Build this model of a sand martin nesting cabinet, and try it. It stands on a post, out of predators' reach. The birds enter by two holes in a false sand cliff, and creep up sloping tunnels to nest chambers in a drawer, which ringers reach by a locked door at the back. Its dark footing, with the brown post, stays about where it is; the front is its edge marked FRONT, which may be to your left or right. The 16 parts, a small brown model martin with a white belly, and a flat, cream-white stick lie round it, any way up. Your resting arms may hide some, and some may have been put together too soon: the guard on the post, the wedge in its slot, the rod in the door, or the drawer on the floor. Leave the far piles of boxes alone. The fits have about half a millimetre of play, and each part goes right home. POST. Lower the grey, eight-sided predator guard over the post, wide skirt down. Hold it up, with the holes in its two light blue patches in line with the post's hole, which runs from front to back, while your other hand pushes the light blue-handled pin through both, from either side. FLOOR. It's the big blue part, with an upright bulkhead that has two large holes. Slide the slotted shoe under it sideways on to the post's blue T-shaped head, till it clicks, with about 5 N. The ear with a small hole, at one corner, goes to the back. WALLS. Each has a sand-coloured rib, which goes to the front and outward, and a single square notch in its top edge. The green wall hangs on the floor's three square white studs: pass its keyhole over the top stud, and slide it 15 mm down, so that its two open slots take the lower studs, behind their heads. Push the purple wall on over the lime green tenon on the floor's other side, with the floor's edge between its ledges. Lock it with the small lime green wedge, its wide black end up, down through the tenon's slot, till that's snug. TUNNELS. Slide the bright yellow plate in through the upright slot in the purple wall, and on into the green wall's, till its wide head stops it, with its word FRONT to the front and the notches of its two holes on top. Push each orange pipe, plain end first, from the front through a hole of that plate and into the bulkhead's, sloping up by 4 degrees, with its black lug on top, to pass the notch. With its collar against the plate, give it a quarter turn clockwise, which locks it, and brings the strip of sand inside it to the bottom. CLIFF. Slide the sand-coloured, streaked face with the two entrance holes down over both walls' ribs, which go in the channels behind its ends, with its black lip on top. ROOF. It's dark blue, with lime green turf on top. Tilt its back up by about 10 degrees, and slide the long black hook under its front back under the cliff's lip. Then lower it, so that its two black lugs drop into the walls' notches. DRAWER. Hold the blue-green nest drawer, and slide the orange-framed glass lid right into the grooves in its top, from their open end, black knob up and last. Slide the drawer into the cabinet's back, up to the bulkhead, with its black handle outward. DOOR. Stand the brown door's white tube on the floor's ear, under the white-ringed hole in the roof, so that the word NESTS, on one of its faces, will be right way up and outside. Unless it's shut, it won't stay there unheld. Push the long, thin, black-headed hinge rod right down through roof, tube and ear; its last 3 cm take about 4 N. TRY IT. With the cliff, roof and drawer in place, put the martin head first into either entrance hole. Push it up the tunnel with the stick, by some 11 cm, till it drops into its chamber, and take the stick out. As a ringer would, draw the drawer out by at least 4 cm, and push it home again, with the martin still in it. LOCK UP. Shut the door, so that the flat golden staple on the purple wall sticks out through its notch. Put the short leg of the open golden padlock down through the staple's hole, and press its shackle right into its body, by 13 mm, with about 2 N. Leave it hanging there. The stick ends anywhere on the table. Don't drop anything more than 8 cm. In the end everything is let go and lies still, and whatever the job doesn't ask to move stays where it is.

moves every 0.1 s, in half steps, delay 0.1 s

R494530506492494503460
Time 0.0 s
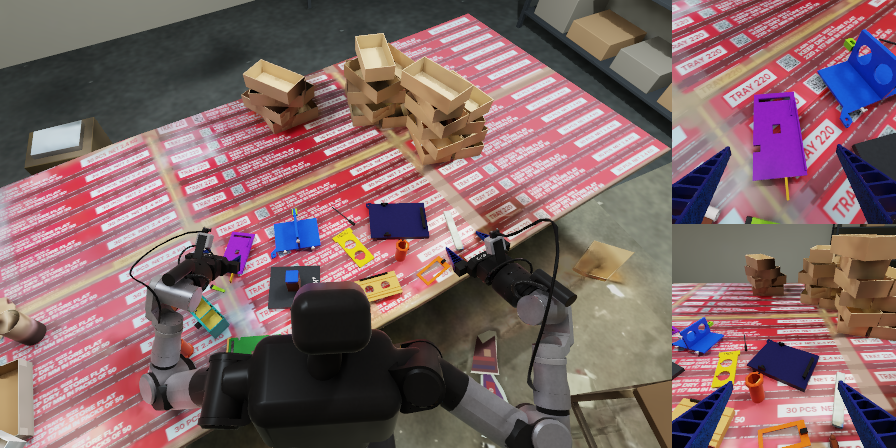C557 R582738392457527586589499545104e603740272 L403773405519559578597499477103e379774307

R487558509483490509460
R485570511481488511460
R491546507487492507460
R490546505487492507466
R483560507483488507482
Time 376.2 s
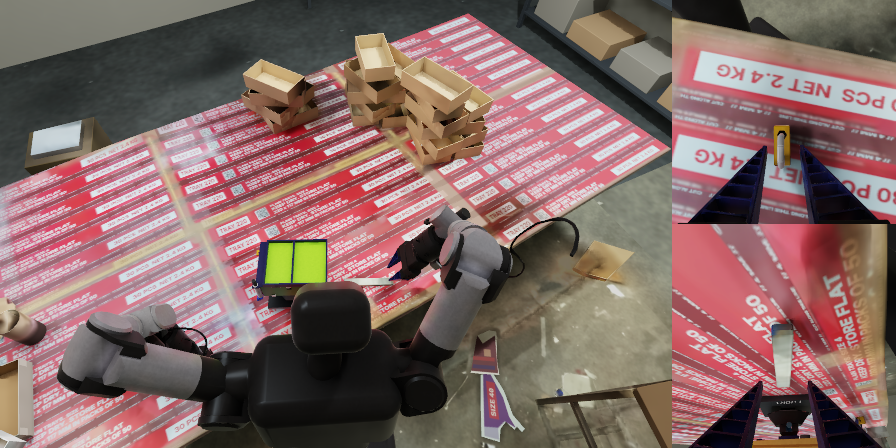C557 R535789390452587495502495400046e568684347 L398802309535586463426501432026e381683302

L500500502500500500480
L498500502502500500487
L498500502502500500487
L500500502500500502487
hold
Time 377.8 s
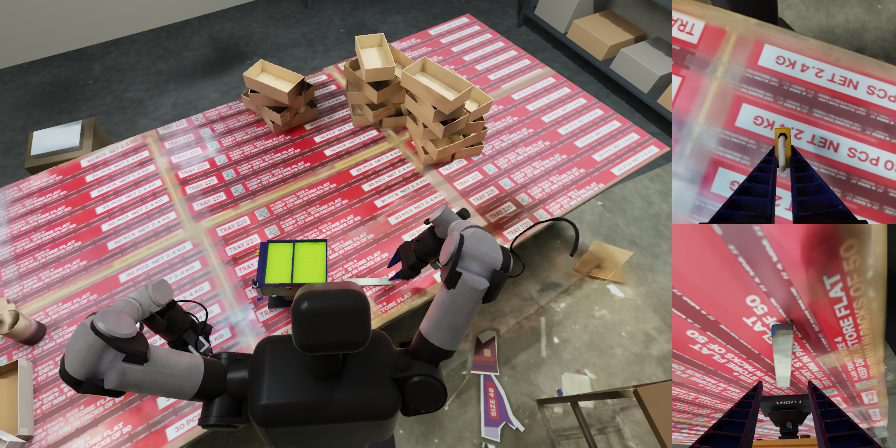C557 R535789390452587495502495400046e568684347 L401789325539586468437500423014e384680302

L509494547502490500490e498506522
L512492561500484500490e496510530
L513492573500482500490
L509494547500490498490
L509494545500490498490
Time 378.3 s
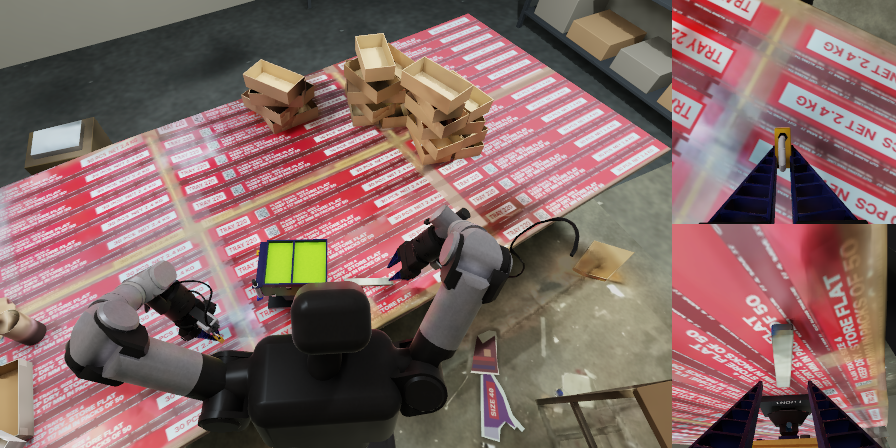C557 R535789390452587495502495400046e568684347 L404788340543586473447500415014e382683309

L512492561500484500490
L513492573500482500490
L509494547500490500490
L509494545500490500490
L512492561500484500490
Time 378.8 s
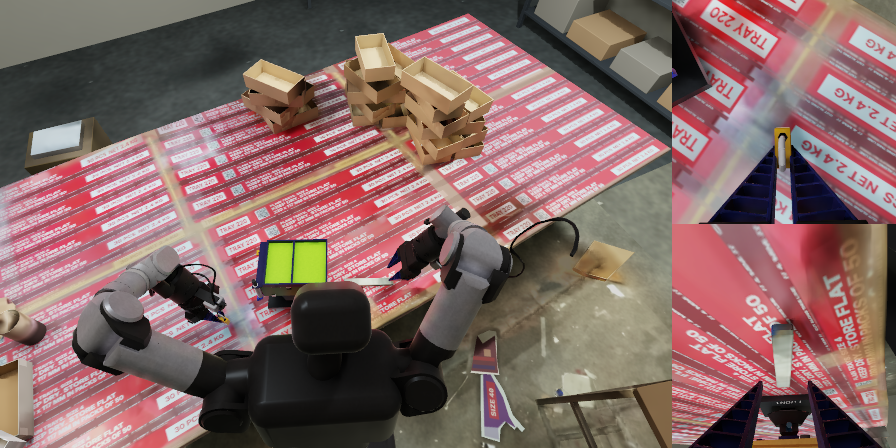C557 R535789390452587495502495400046e568684347 L406786353546586478457500410014e381686315

L513492571500482500490
L507496545500488500490
L507496545500490500490
L512492563500484500490
L513490573500482500490
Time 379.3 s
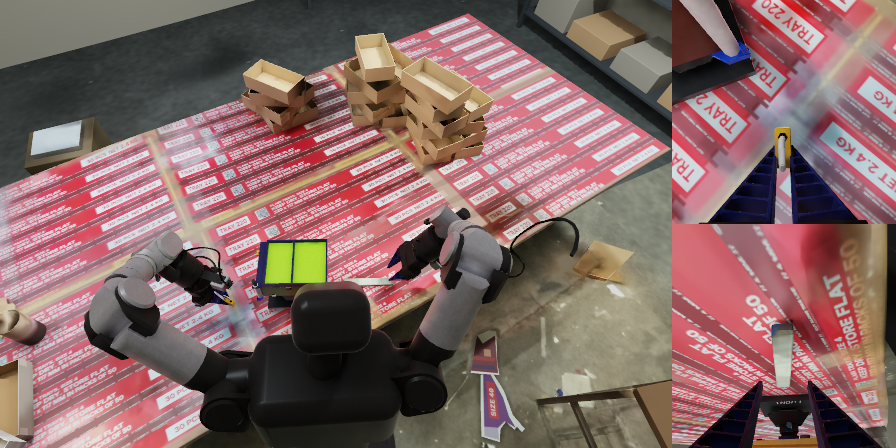C557 R535789390452587495502495400046e568684347 L409784368548586485469500405014e385687324

L507494545500490500490
L507496545500490500490
L512494561498484498490
L513492573500482500490
L507494547500488500490
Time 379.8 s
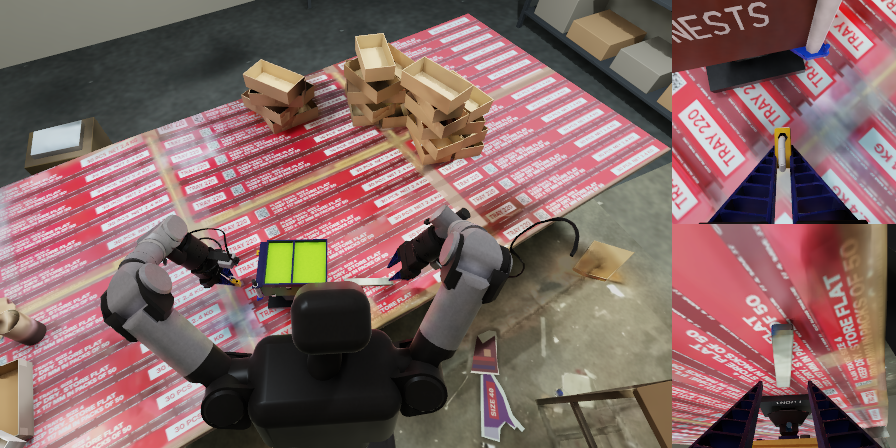C557 R535789390452587495502495400046e568684347 L412783383550586491482500402014e390689333

L509494545500490500490
L510494555500486500490
L512492559500486500490
L507494547500488500490
L504496526500494500490
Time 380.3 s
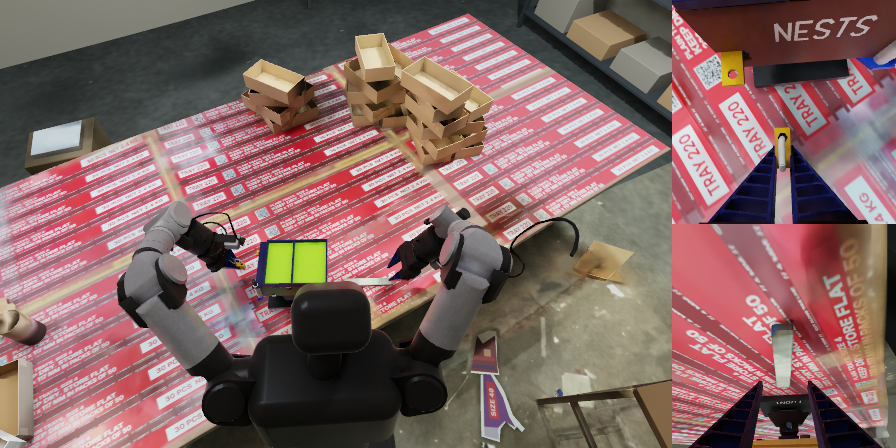C557 R535789390452587495502495400046e568684347 L414781397551586497494500400014e394692341

L513498517500496500490
L519498517
L519496515500496498490
L515498513
L513498511
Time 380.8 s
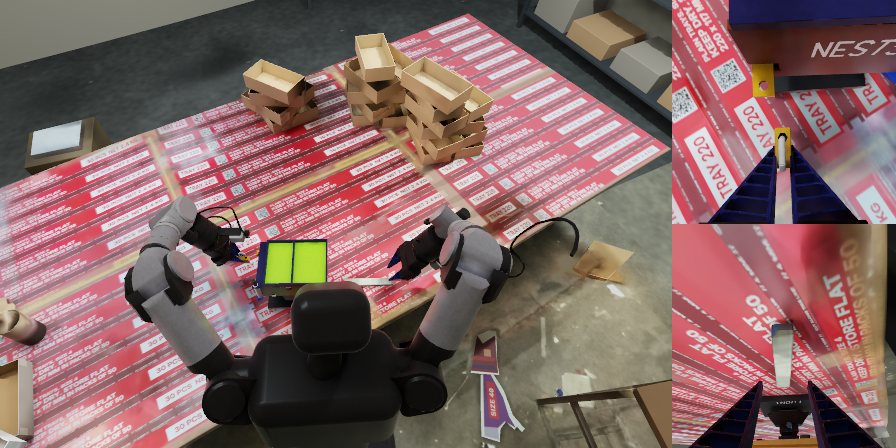C557 R535789390452587495502495400046e568684347 L417781401551586498497500400014e397693344

L511498509500498500490
L509498509
L512498507
L512498507500498500490
L510498507
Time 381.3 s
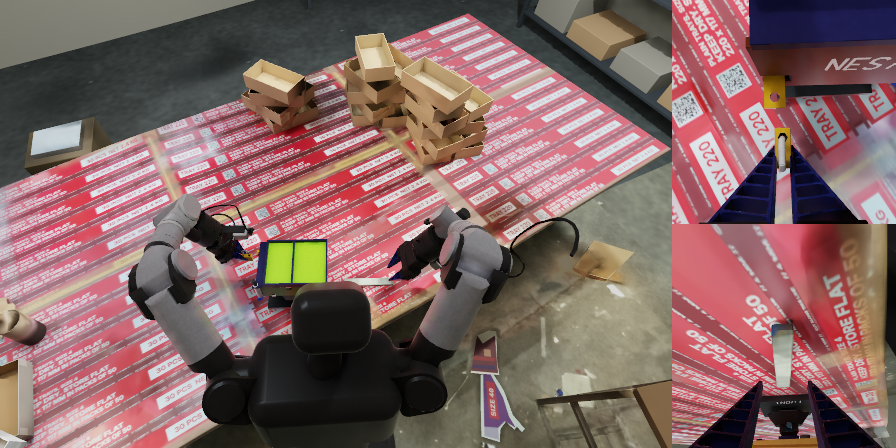C557 R535789390452587495502495400046e568684347 L420780403551586499498500400014e399694345

L506498504
L504498502
hold
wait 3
L506498500502498498490
L510500501
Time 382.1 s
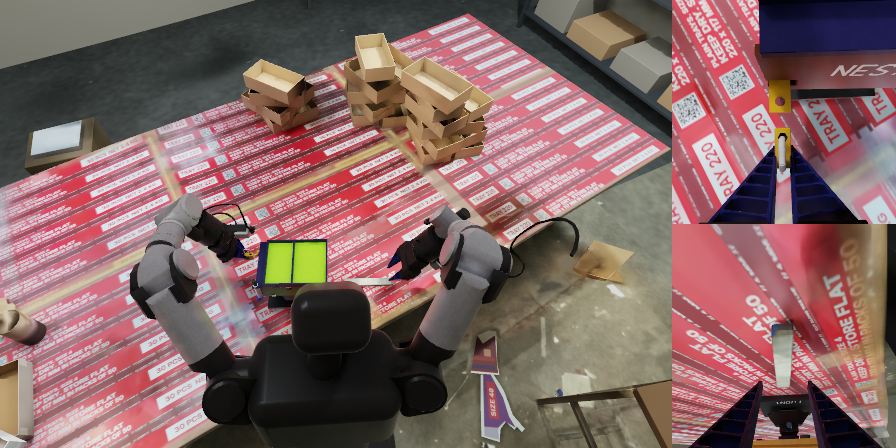C557 R535789390452587495502495400046e568684347 L421780404551586500499500400014e399693345

L506500500
L506500502502498502490
L510500503
L508500499
L506502498
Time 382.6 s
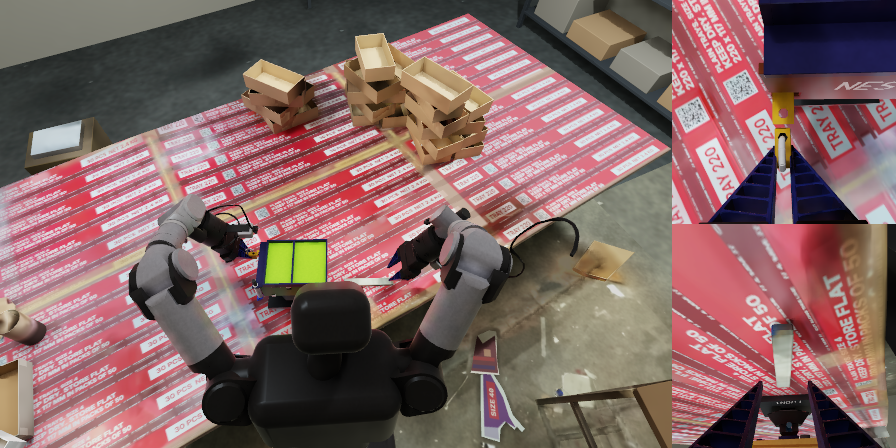C557 R535789390452587495502495400046e568684347 L423780404551586502501502400014e400692344

L508502501
L510500499
L506498500
L506500500
L510500501
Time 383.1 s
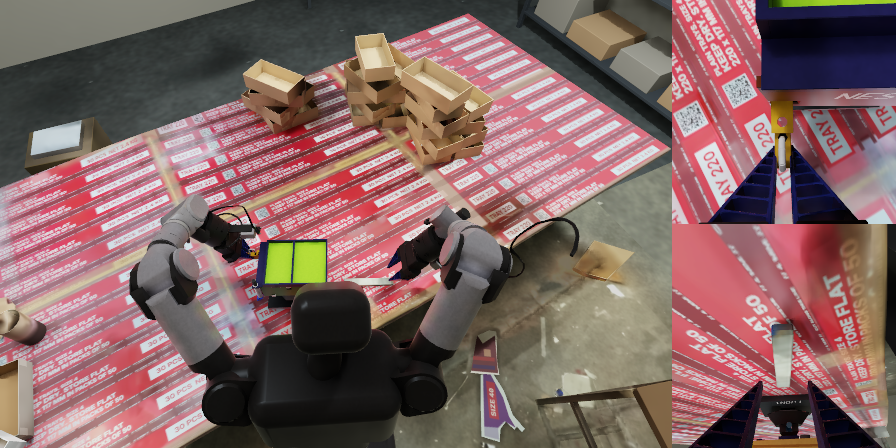C557 R535789390452587495502495400046e568684347 L425780404550586502501502400014e400691344

L512500499
L508498501e492500495
L508500501e492500495
L510500501
L510500499
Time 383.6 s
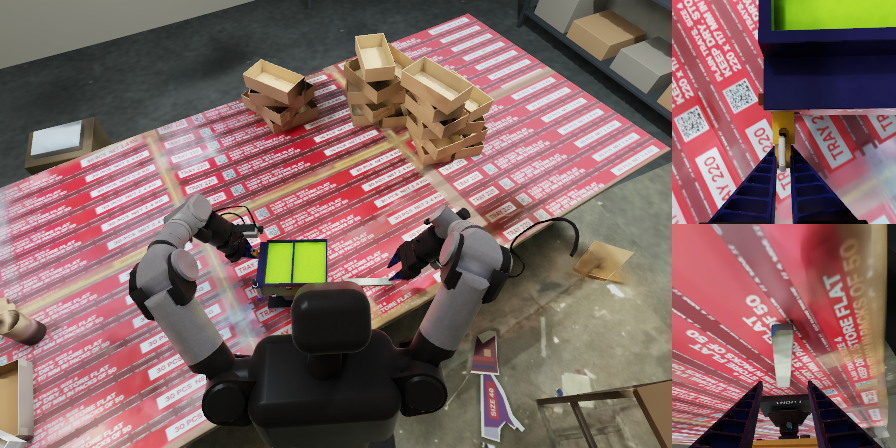C557 R535789390452587495502495400046e568684347 L427780404551586502501502400014e400691344

L506500498
L502502500
L500504500
L500506500
L500508500
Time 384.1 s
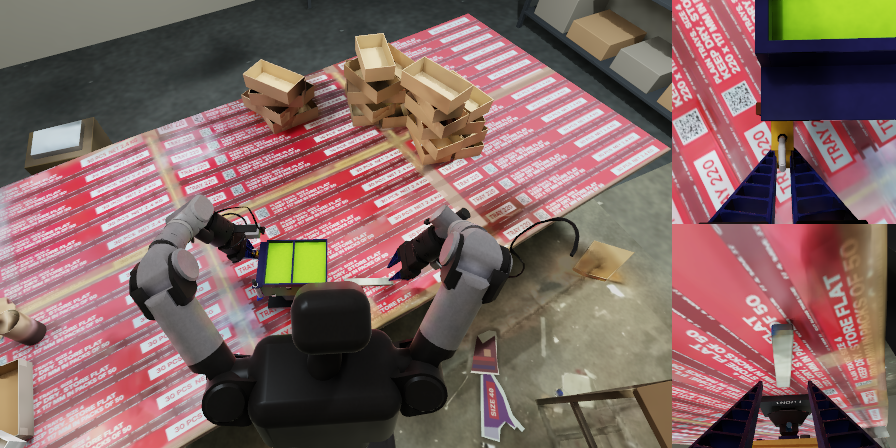C557 R535789390452587495502495400046e568684347 L428781404550586502501502400014e400691344

L502508500
L502508500
L502510500
L500512498
L500510498
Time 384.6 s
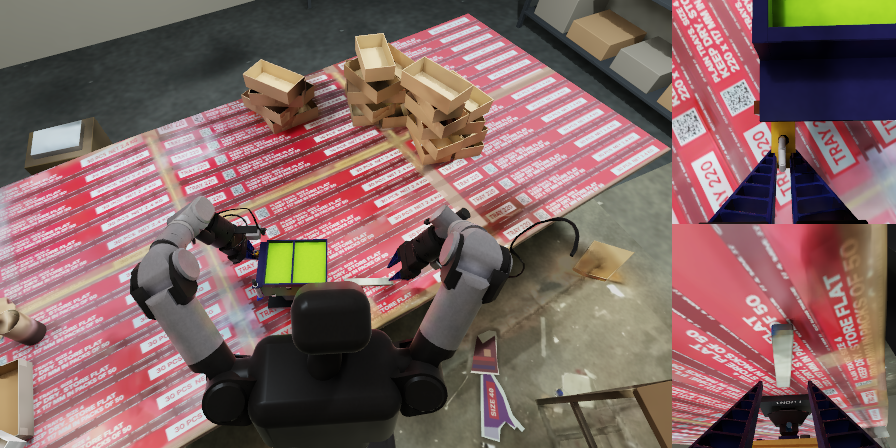C557 R535789390452587495502495400046e568684347 L428783404550586502501502400014e400692345

L500510500
L500510500
L500510500
L502504500
Le490504497
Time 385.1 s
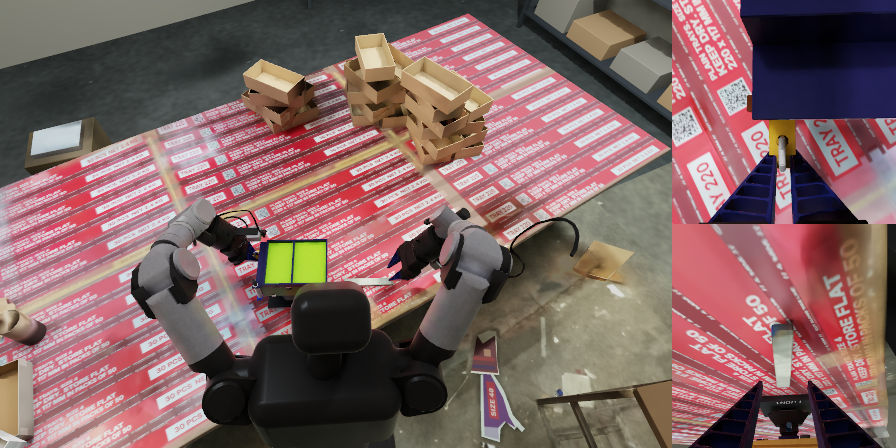C557 R535789390452587495502495400046e568684347 L428785404550586502501502400014e400693345

Le490502495
hold
hold
hold
hold
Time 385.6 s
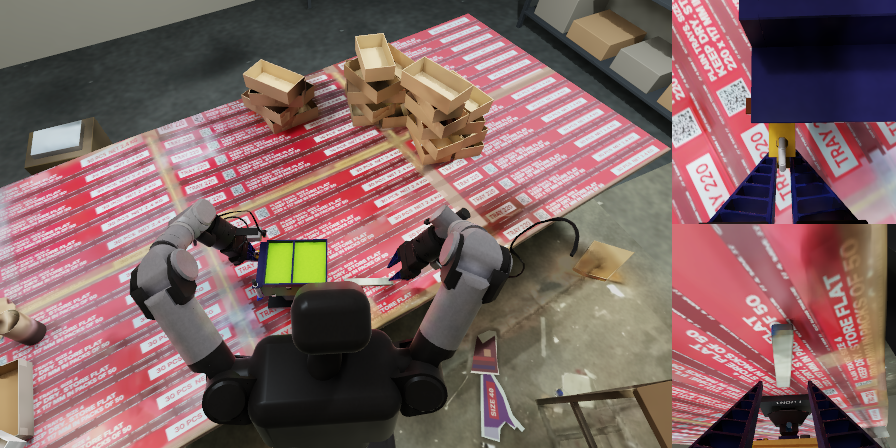C557 R535789390452587495502495400046e568684347 L428785404551586502501502400014e399693345

L500500500500500500527
L498500500500500500527
L498502500500500500520
hold
hold
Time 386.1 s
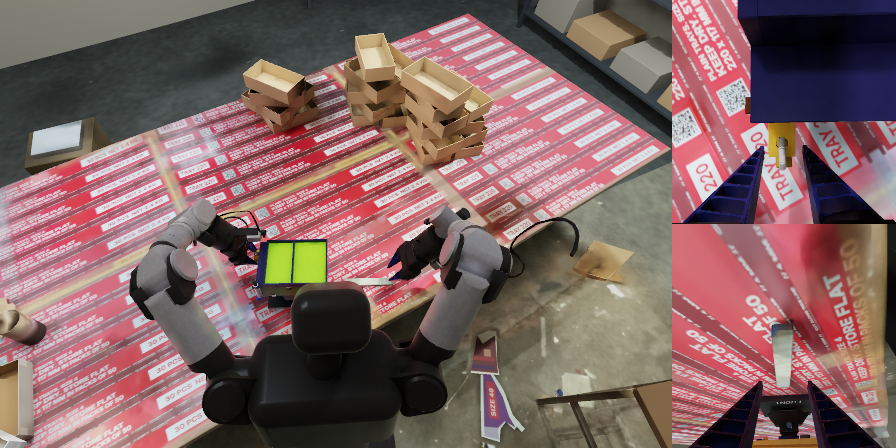C557 R535789390452587495502495400046e568684347 L428785404551586502501502400039e399693345

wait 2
L492484499
L482468499
L474454500498494496540
L470448500493490491540
L482468501487484483529
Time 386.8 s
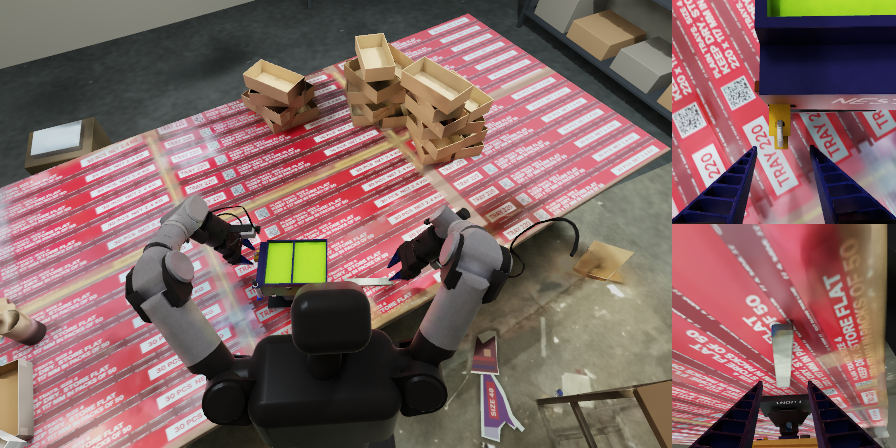C557 R535789390452587495502495400046e568684347 L425778403552585501503500400062e397693343

L494492502483478479510
L496504498479476479500
L498502498482476477500
L498502498482476477500
L500502496480478477500
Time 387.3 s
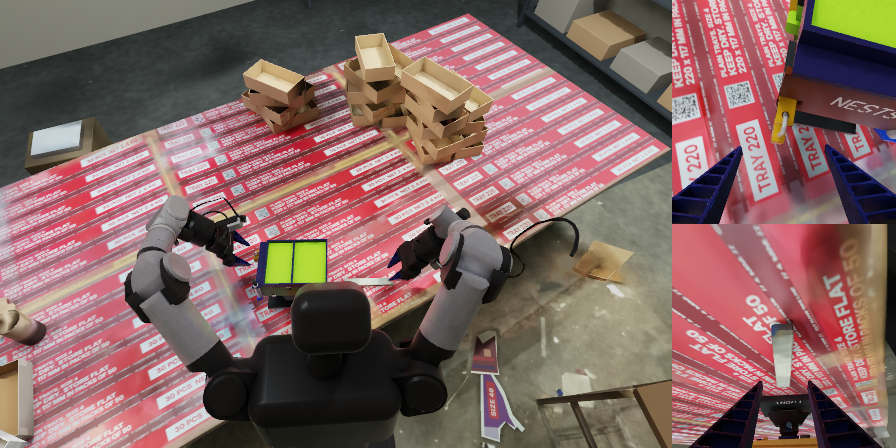C557 R535789390452587495502495400046e568684347 L423776403568573500521481404081e393700345

L500502498480478477500
L498502498480476477500
L498502498482476477500
L500502498482478477500
L500502496480478477500
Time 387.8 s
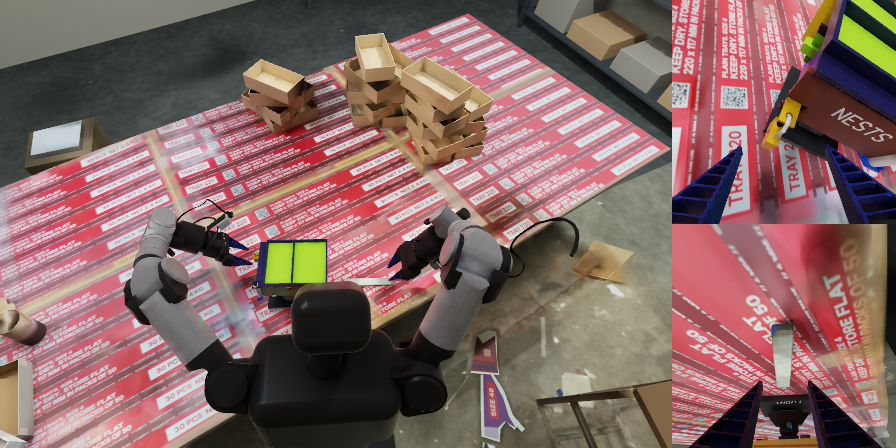C557 R535789390452587495502495400046e568684347 L423776403582557504533459415081e388708346

L498504496480478477500
L498502496482478477500e471528482
L500502498482476477500e469526480
L502500498480476477500
L502502496480478477500
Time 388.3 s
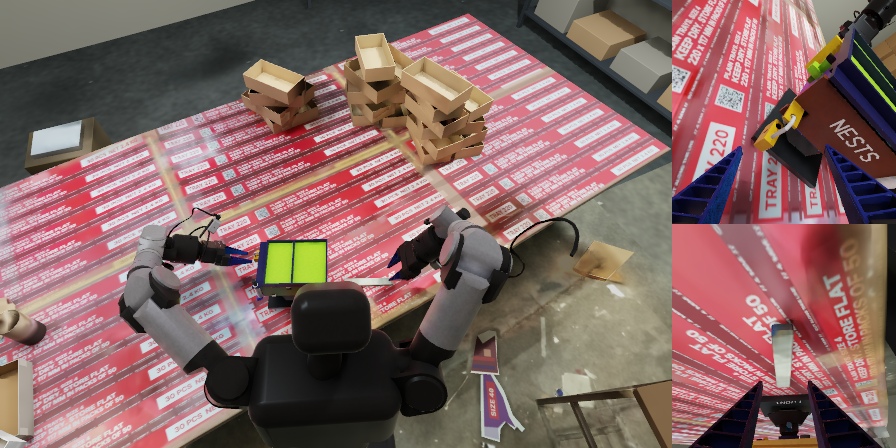C557 R535789390452587495502495400046e568684347 L423777402591538515539435435081e382715342

L500502496480478477500
L500504494480478477500
L502504496480478475500e474518474
L502504496480478475500e472518470
L500502496482478477500
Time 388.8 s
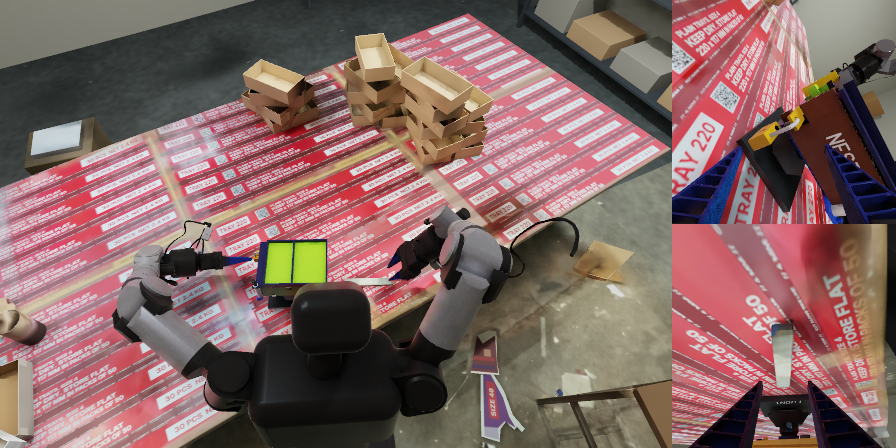C557 R535789390452587495502495400046e568684347 L423777402593524528534418454081e377719338

L500500496480476477500
L502502494480476475500
L502502494480478475500
L502504494480478477500
L500502496480478477500
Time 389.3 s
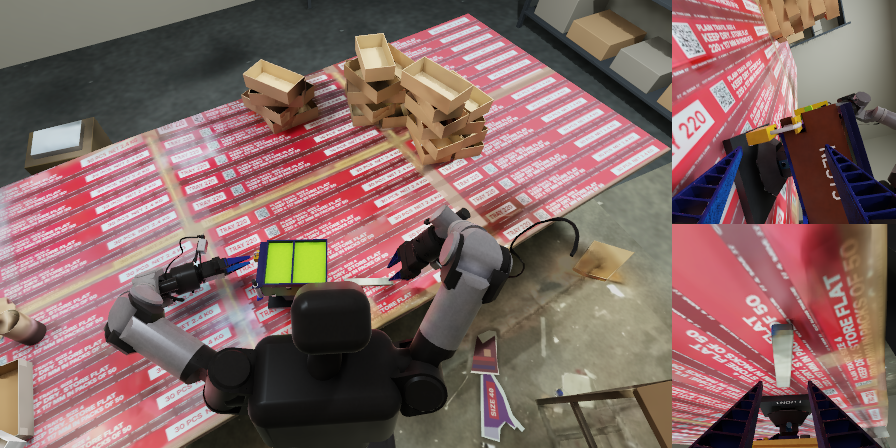C557 R535789390452587495502495400046e568684347 L422778401589510545523406476081e373721332

L502502494478478474500
L502502496480478475500e484508471
L502504494480478475500e484508471
L500502496480476475500
L502502496487488487500
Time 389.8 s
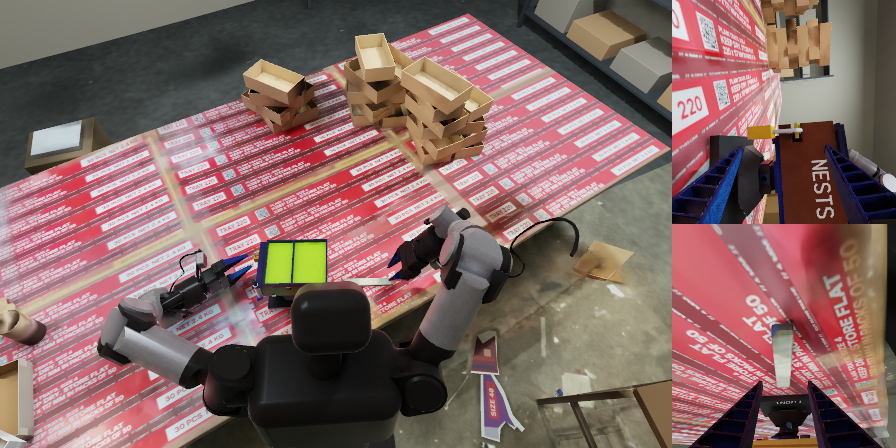C557 R535789390452587495502495400046e568684347 L422778400579501562504400497081e369722326

L502500496
hold
hold
hold
L510500507
L519500513
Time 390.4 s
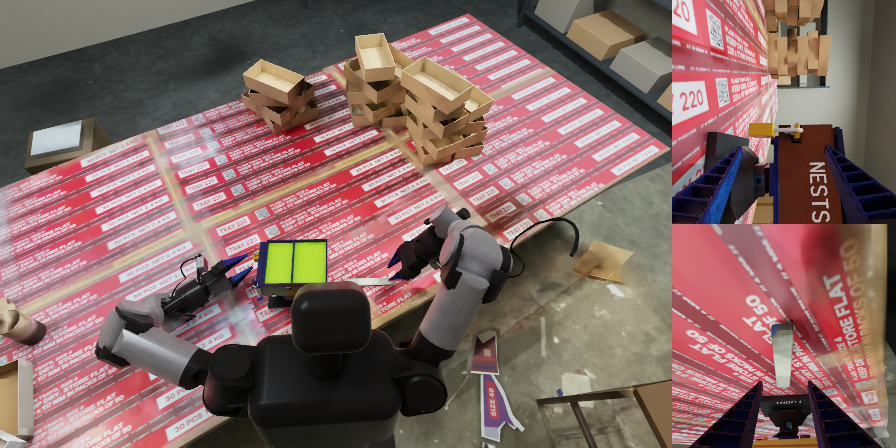C557 R535789390452587495502495400046e568684347 L422779400577501564501400501081e368722324

L525498518
L521496516
L515498511
L510498507
L508498507
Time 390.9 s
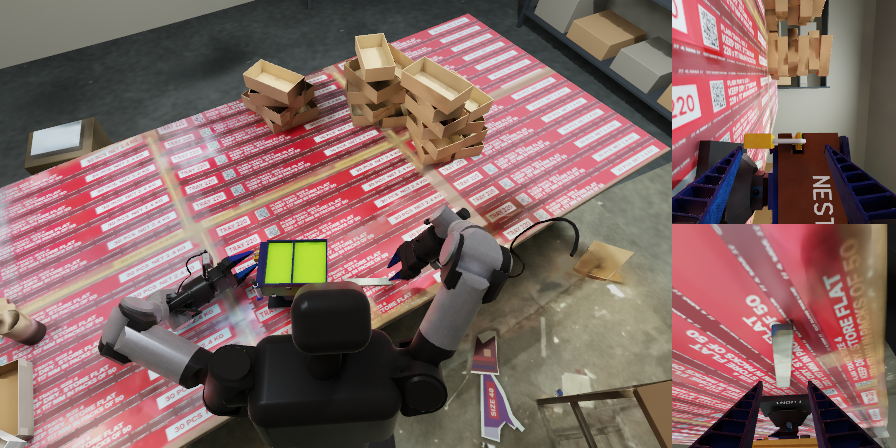C557 R535789390452587495502495400046e568684347 L426779403577501564501400501081e369722326

L510498507
L512500507
L512500507
L512498507
L508498507
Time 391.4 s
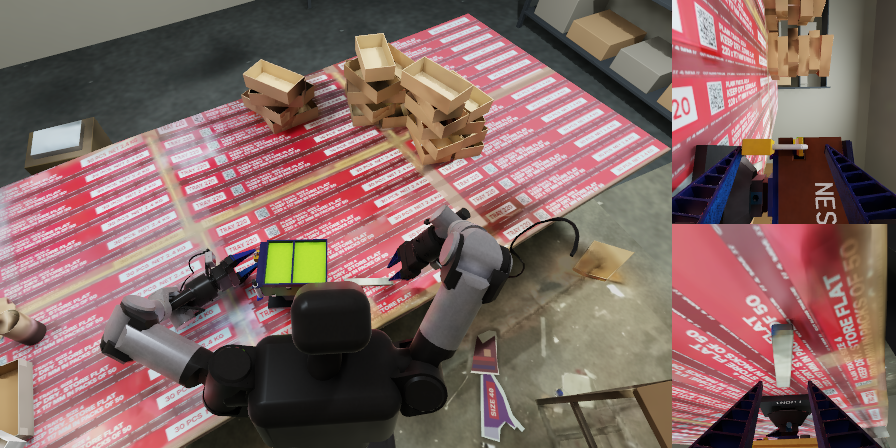C557 R535789390452587495502495400046e568684347 L428779405577501564501400501081e370723328

L506498504502500498460
L502498502502500498460
L500500500500500500468
L500500502500498500487
L500500500500500500491
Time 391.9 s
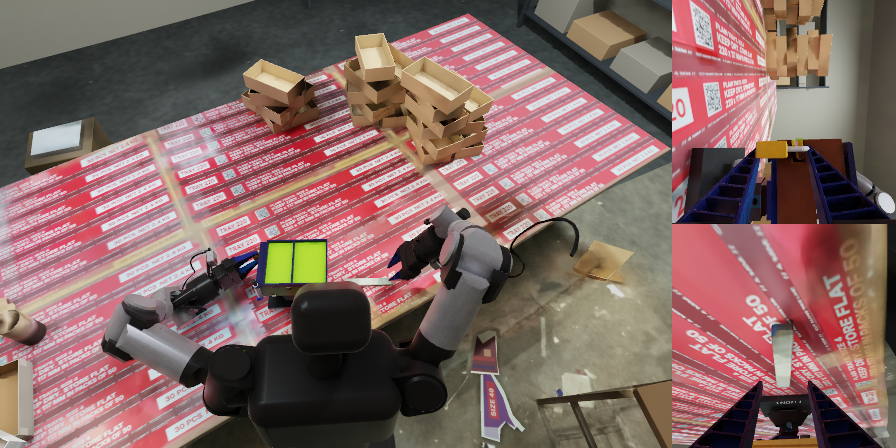C557 R535789390452587495502495400046e568684347 L429779405577500564500400500045e370723328

L500500500500500500491
L500500500500500500491
hold
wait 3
L500500500500500500519
L500500500500500500519
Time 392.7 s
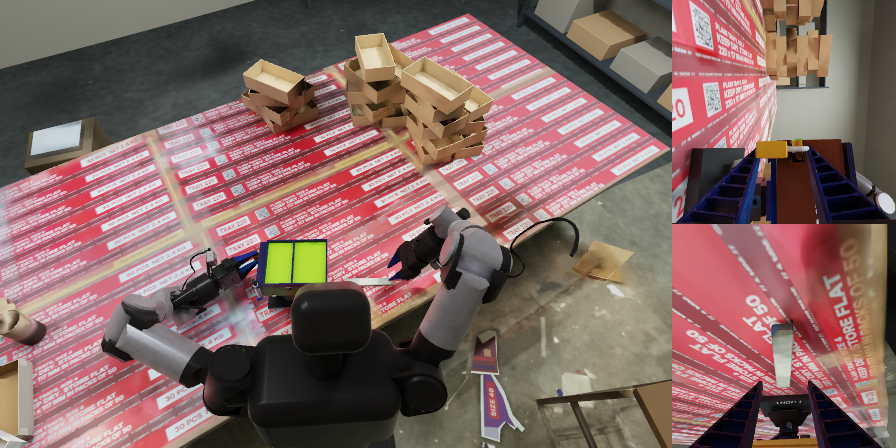C557 R535789390452587495502495400046e568684347 L429779405577500564500400500050e370723328

L500500500500500500513
hold
hold
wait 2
L487500489
L471500478
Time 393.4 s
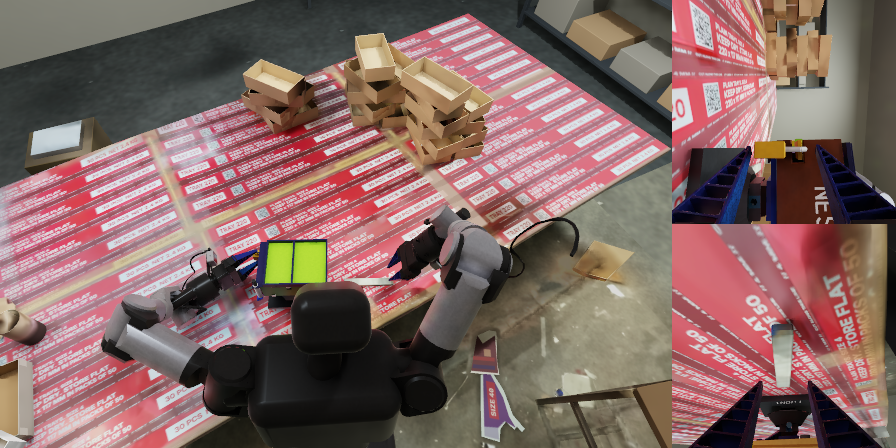C557 R535789390452587495502495400046e568684347 L429778405577500564500400500063e370723328

L462504469
L462502471
L468502476
L481502487
L485502489
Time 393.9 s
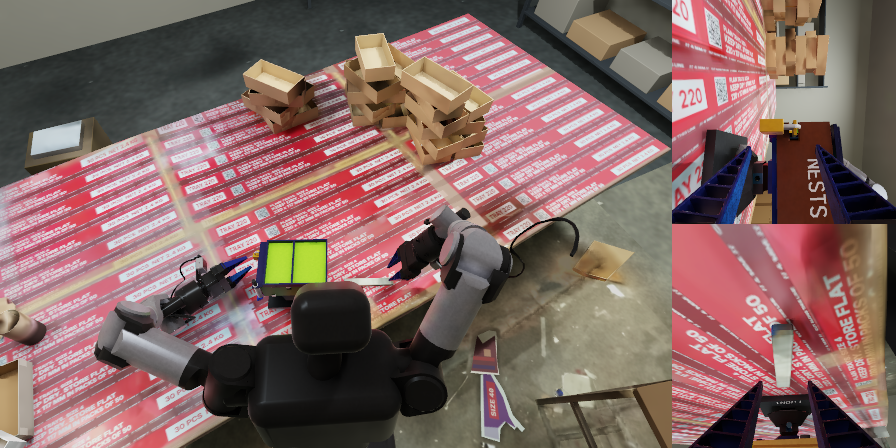C557 R535789390452587495502495400046e568684347 L421778399577500564500400500063e368722323

L483502487
L481504487
L485502489
L487502491
L488502493
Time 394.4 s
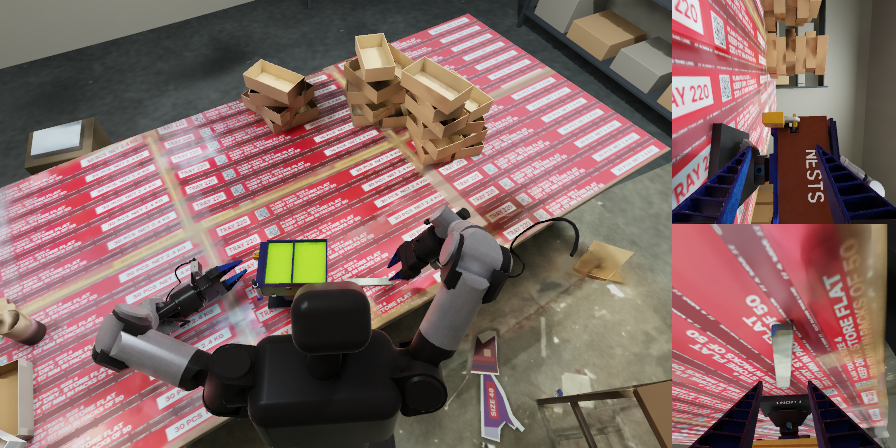C557 R535789390452587495502495400046e568684347 L418778396577500564500400500063e367722322

L490502493
L491500491e493502483
L489502491e493504483
L492500497
hold
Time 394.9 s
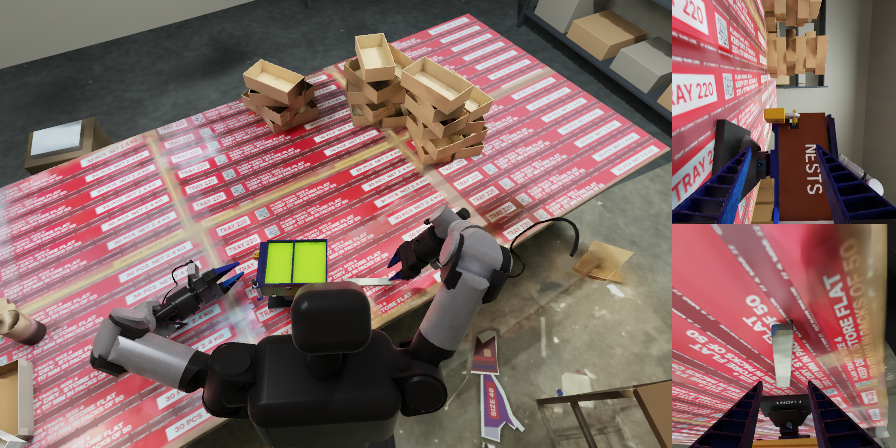C557 R535789390452587495502495400046e568684347 L416779394577500564500400500063e366722320

hold
hold
hold
hold
hold
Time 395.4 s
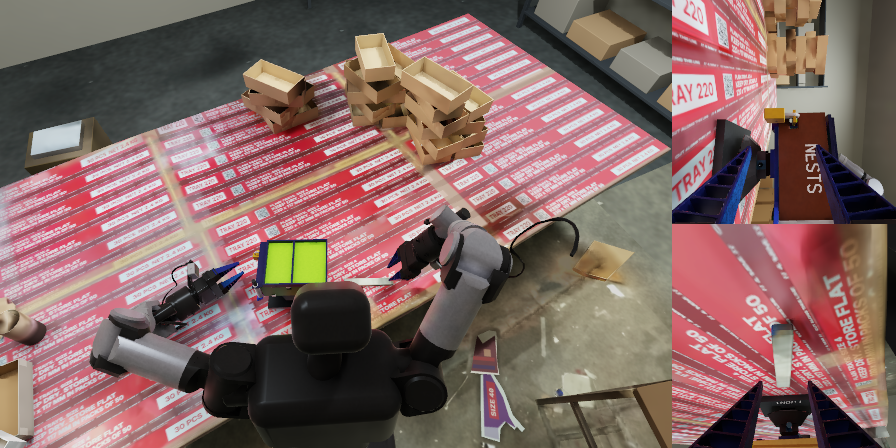C557 R535789390452587495502495400046e568684347 L416779394577500564500400500063e366722319

hold
hold
hold
hold
hold
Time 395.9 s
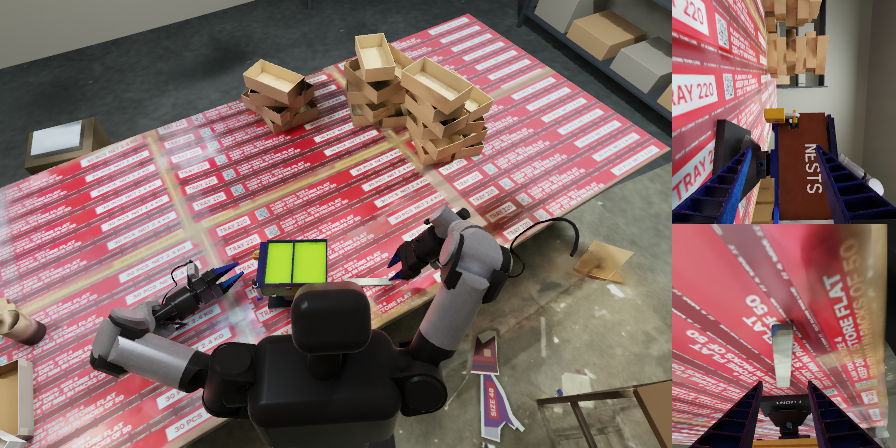C557 R535789390452587495502495400046e568684347 L415779394577500564500400500063e366722319

hold
hold
hold
hold
hold
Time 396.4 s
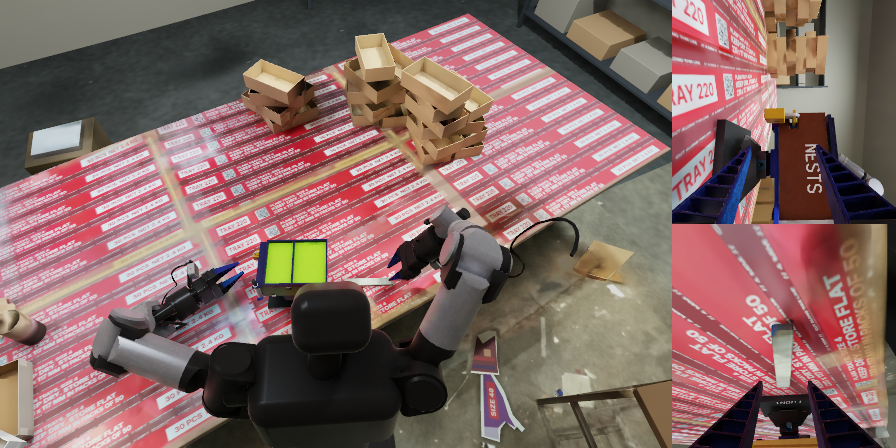C557 R535789390452587495502495400046e568684347 L415779394577500564500400500063e366722319

done
